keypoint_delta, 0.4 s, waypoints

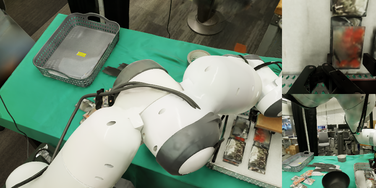R 422 912 471, 4 100 -1, -93 5 35, 54. Camera 961, 0 83 56, 100 0 0

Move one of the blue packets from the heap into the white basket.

R498497494511498492493501502
